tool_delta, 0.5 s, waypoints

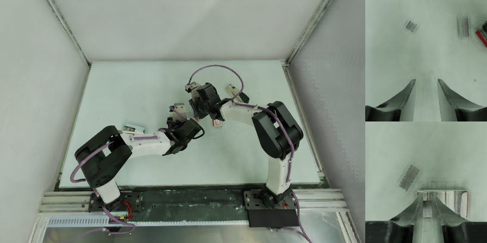R 61 833 507, -42 74 52, 78 0 62, 11. L -28 812 409, -8 57 82, 100 1 9, 27. Camera 867, -1 88 48, 100 1 0

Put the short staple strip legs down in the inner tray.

R494501506500499501496 L500500500500500500499
